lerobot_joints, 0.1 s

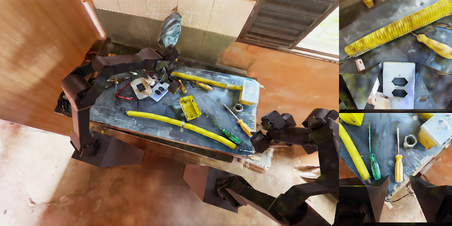R joints -31 87 58 -57 -23 -80, 263 -377 73, 26 30 -92, 77 -64 0, 46. L joints -30 123 91 -43 -2 -6, 405 73 14, 24 -10 -97, -40 -92 0, 80. Camera 37 -59 645, 32 10 -94, 28 -96 0
{"right_j1.pos": -30.6, "right_j2.pos": 87.2, "right_j3.pos": 57.7, "right_j4.pos": -56.6, "right_j5.pos": -23.2, "right_j6.pos": -79.8, "right_grip.pos": 53, "left_j1.pos": -29.8, "left_j2.pos": 123.0, "left_j3.pos": 91.1, "left_j4.pos": -43.3, "left_j5.pos": -1.6, "left_j6.pos": -6.1, "left_grip.pos": 93}

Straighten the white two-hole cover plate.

{"right_j1.pos": -30.6, "right_j2.pos": 87.2, "right_j3.pos": 57.7, "right_j4.pos": -56.6, "right_j5.pos": -23.2, "right_j6.pos": -79.8, "right_grip.pos": 53, "left_j1.pos": -29.8, "left_j2.pos": 123.0, "left_j3.pos": 91.1, "left_j4.pos": -43.3, "left_j5.pos": -1.5, "left_j6.pos": -6.0, "left_grip.pos": 93}
